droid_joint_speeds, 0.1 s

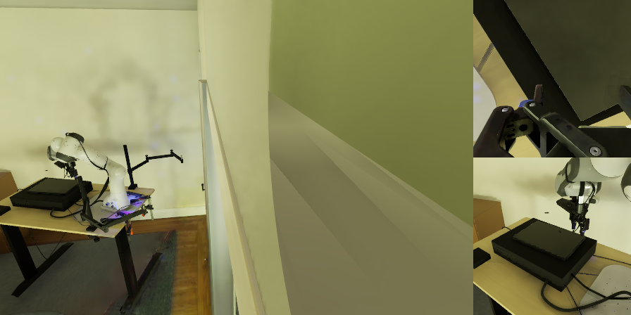R joints 61 -42 98 -127 52 118 68, 501 -134 68, -2 6 -100, 87 -48 -5, 75. Camera -1207 1595 1154, 14 -90 -41, -99 -15 0

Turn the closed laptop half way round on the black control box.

[-0.25, -0.03, -0.02, -0.02, 0.04, -0.03, 0.29, 0.10]
